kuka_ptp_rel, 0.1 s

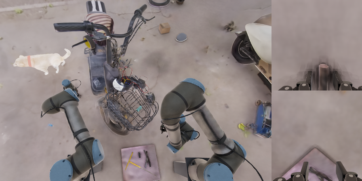R joints -48 -153 -143 23 106 77, 259 -230 228, -21 15 -97, -59 -81 0, 48. L joints -56 -187 -46 -38 89 -84, 696 694 12, -1 0 -100, 88 47 -1, 37. Camera 77 21 1467, 43 1 -90, 2 -100 0

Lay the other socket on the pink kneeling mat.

R: GRIP(47.9)
L: PTP_REL {A1 0.02, A2 -0.07, A3 -0.05, A4 0.20, A5 -0.11, A6 0.03}
L: GRIP(0.0)
